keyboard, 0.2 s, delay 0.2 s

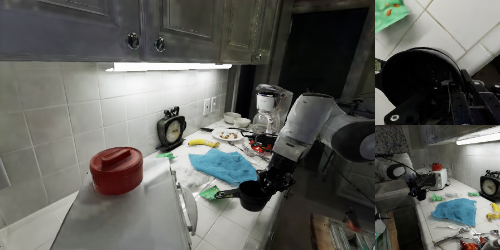R 272 411 484, -23 97 -2, 97 24 10, 7. Camera 489, 1 34 94, 100 -4 0

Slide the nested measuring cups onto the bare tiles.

> f1 s1 x6
